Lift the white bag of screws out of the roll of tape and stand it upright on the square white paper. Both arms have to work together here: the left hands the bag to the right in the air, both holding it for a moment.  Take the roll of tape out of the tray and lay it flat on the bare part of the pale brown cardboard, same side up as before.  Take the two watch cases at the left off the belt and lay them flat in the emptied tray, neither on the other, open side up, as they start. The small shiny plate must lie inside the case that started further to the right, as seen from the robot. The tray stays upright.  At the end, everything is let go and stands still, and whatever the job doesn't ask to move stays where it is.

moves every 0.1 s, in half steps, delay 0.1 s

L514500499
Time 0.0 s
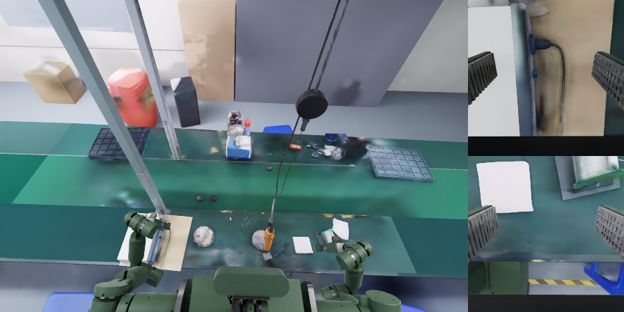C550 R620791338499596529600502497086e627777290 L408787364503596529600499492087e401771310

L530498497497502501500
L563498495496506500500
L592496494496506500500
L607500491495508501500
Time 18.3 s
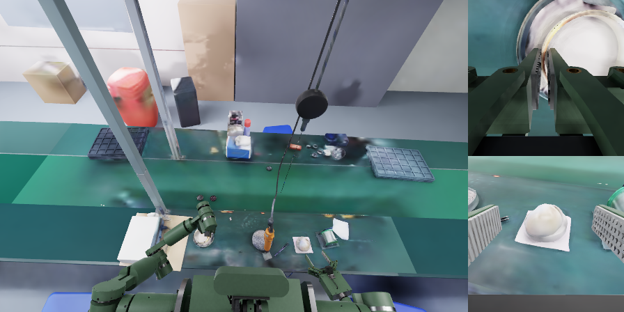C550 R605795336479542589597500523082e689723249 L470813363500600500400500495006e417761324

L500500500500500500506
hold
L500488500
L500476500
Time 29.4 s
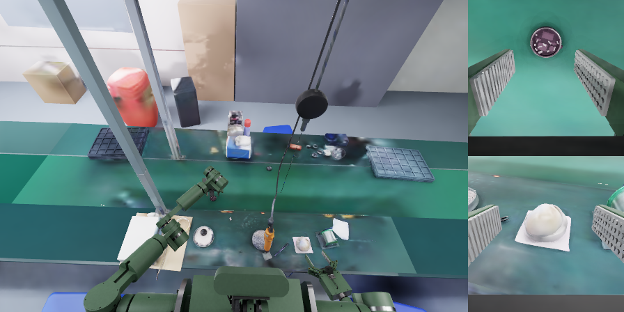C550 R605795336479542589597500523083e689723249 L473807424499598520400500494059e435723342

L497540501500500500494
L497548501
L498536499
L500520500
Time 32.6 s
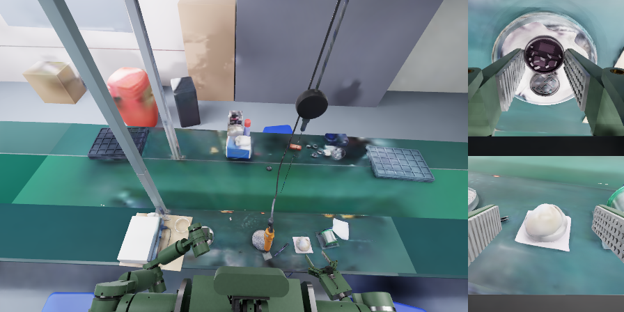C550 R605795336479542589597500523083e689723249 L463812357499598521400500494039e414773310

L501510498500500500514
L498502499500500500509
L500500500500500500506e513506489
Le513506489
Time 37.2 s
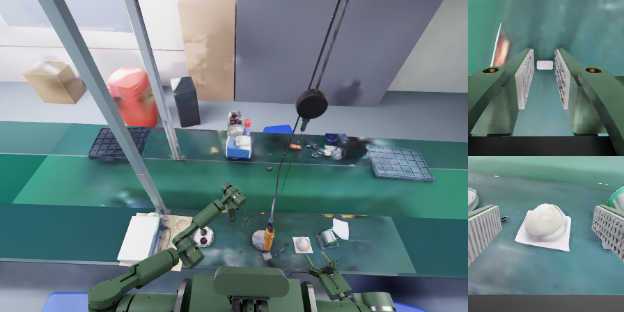C550 R605795336479542589597500523083e689723249 L502816389506600502530500405021e451737328

hold
hold
hold
L500502500
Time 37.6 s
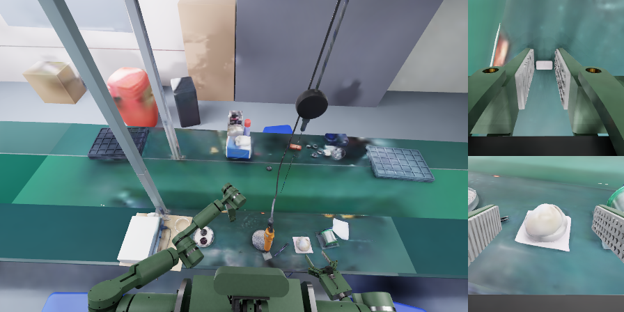C550 R605795336479542589597500523083e689723249 L502816389506600502530500405021e451737329

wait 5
L500500500500500500495
L500500500500500500495
L500502500500500500495
L500502500500500500495
L500500500500500500495
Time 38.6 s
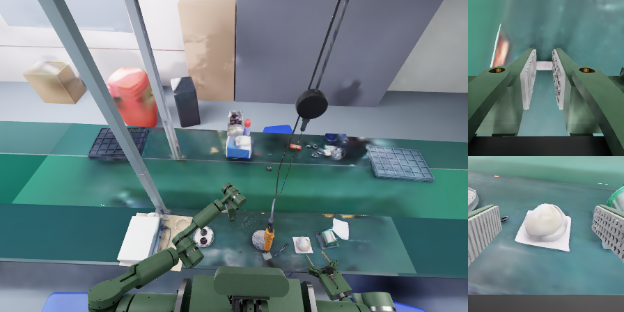C550 R605795336479542589597500523083e689723249 L502816389507600502530500405016e451737329

L500500500500500500495
L500502500500500500509
hold
hold
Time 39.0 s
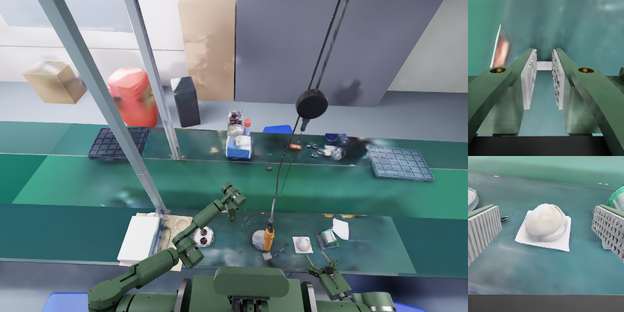C550 R605795336479542589597500523083e689723249 L502816389507600502530500405015e451737329

hold
L500488500
L500474500
L498454499500498500500
L496438495500496500500
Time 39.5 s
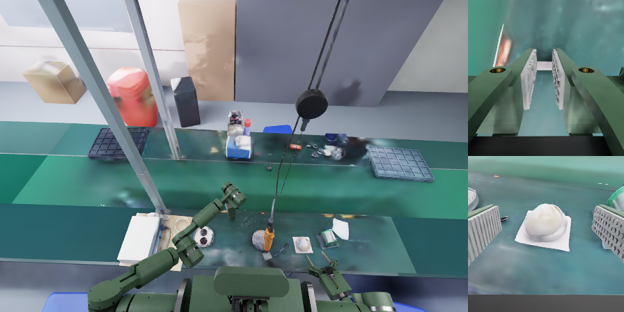C550 R605795336479542589597500523083e689723249 L501811389506600502531500405016e450738329

L475450476500480500500e472532500
L455468457500464500500e459566487
L444488449500458500500
L442496445501456498500
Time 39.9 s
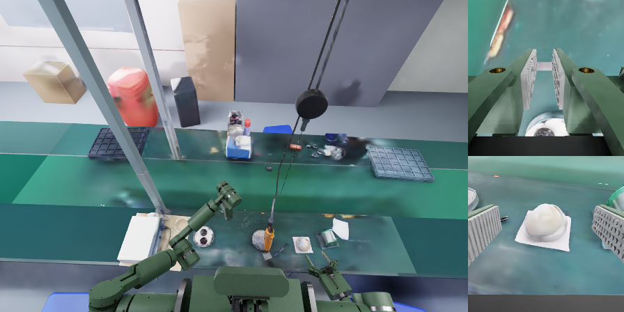C550 R605795336479542589597500523083e689723249 L493802381505600504553500415016e446746326

L441502442500456500500
L442504440500454500500
L442504440500456500500e472554460
L442504440498456499500e470548464
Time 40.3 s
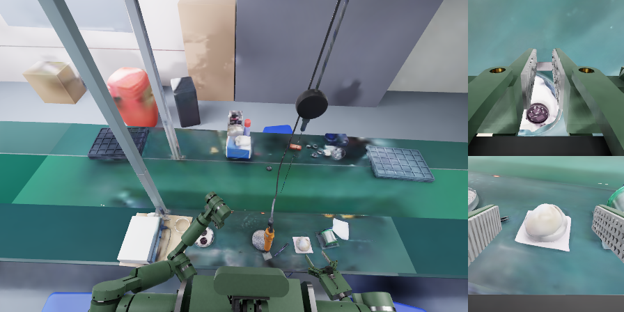C550 R605795336479542589597500523083e689723249 L480802368504600506580501439016e442760316

L440502444501456498500
L443506443500456500500
L448514446498458499500
L452520451500462500500
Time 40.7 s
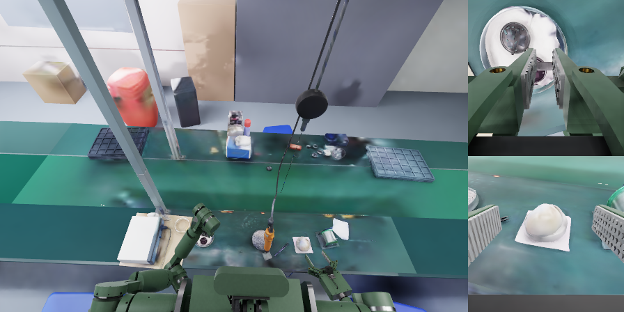C550 R605795336479542589597500523083e689723249 L467803357502600507595500470016e438769307

L471524471500480500500
L492528490498496499500e476516486
L496516495e483508497
L497504498
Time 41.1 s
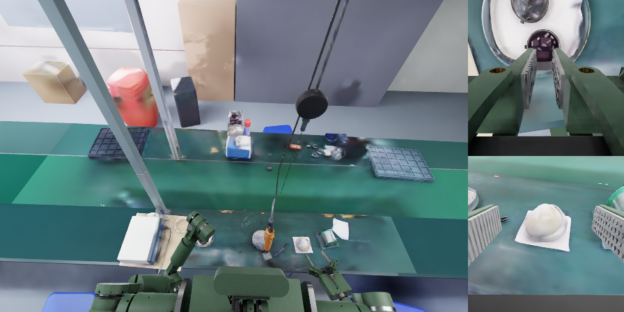C550 R605795336479542589597500523083e689723249 L463808353501600506598500479016e435773302

hold
hold
L502508508
L502516515502498501500
L501518510
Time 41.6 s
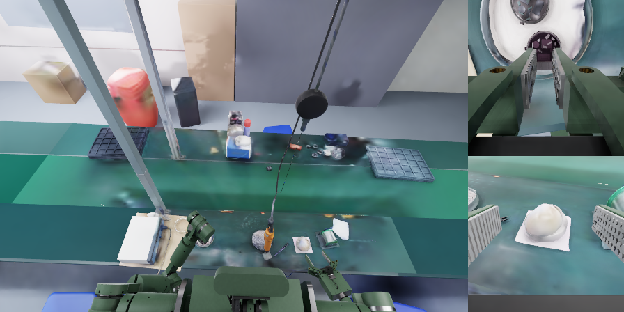C550 R605795336479542589597500523083e689723249 L463810354501600507598500480016e435773301

L500518504
L499510502500500500514
L500500500500500500508
L500500500500500500505
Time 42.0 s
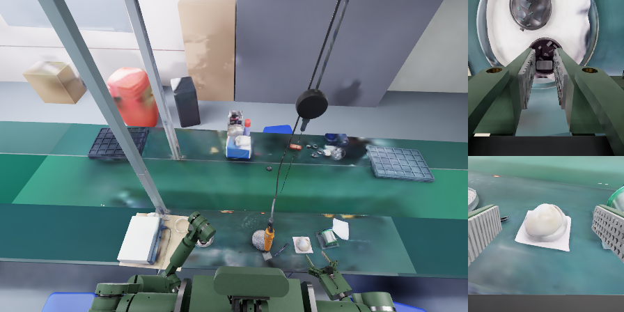C550 R605795336479542589597500523083e689723249 L463812355501600507598500480025e434774301

hold
hold
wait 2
L500488500
L500478500
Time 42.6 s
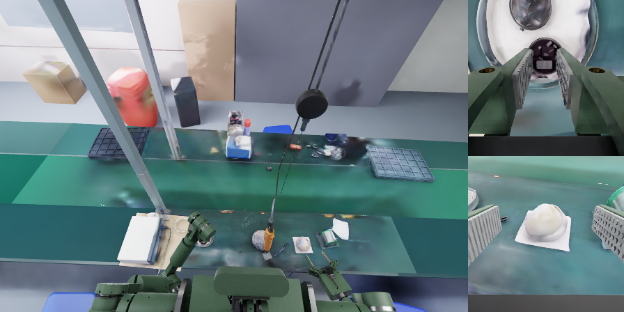C550 R605795336479542589597500523083e689723249 L463811355501600507598501480024e435773302

L500456500500502500540
L499436497500502500540
L498430496500500500540
L495430492500500500532
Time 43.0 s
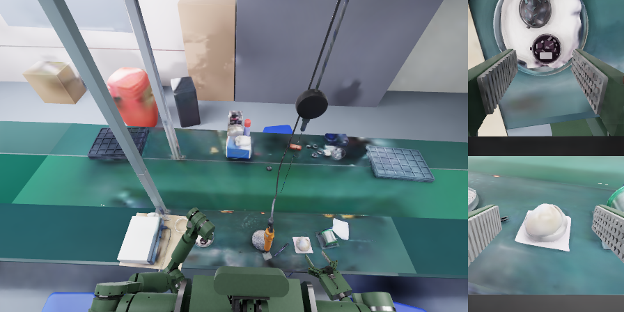C550 R605795336479542589597500523083e689723249 L462799354500600506598501480066e438769306

L497450494501500498519
L499468497501500498510
L500486500e495494513
Le490500508
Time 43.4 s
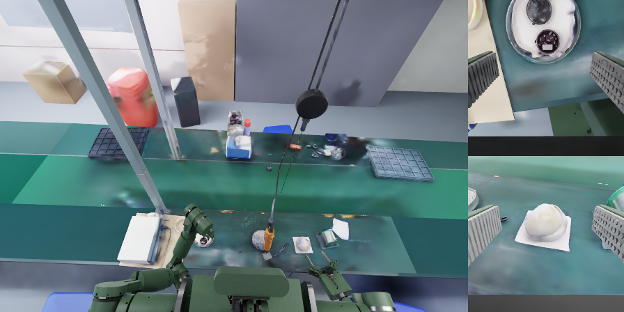C550 R605795336479542589597500523083e689723249 L462791353501600506598500479084e441765310

hold
hold
hold
hold
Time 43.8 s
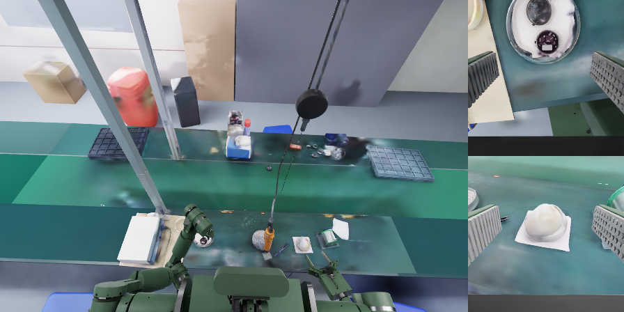C550 R605795336479542589597500523083e689723249 L462791353501600506598500480084e440765311

hold
hold
hold
hold
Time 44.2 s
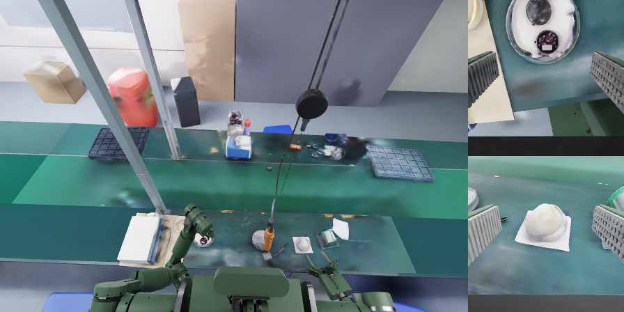C550 R605795336479542589597500523083e689723249 L462791353501600506598500479084e440765311

hold
hold
hold
hold
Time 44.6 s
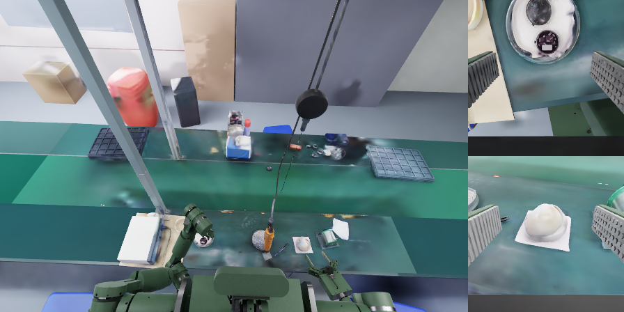C550 R605795336479542589597500523083e689723249 L462791353501600506598500479084e440765311

hold
hold
hold
hold
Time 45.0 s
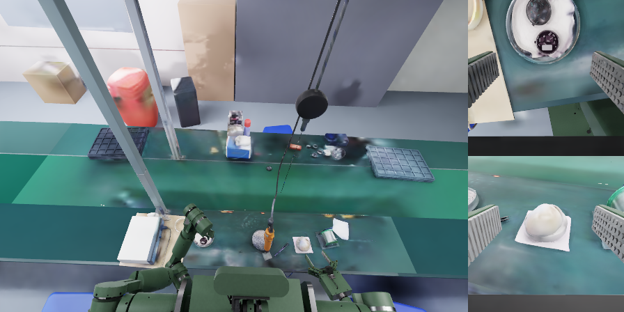C550 R605795336479542589597500523083e689723249 L462791353501600506598500479084e440765311

done
